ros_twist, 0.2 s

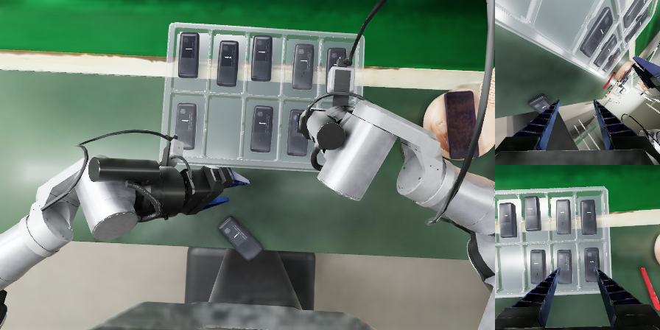R 360 -148 102, 37 -1 -93, -3 -100 -1, 67. L 205 31 100, 8 -66 -74, 53 -60 60, 69. Camera 218 5 854, 5 0 -100, 5 -100 0

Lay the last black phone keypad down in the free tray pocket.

right_twist: {linear: {x: 0.003, y: -0.004, z: 0.002}, angular: {x: -0.02, y: -0.01, z: 0.01}}
right_gripper: {position: 0.068}
left_twist: {linear: {x: -0.096, y: 0.008, z: -0.052}, angular: {x: 0.63, y: 0.36, z: 0.19}}
left_gripper: {position: 0.070}
